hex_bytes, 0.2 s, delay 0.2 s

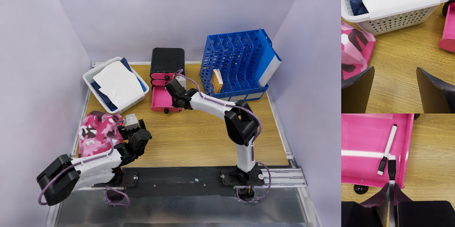R 39 866 558, -7 74 66, 99 -1 11, 8. L -193 859 416, -28 24 93, 95 -4 30, 68. Camera 962, 0 87 49, 100 0 0

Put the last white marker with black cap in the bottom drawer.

83477F84D7C77F482DFD480080080080080080030C
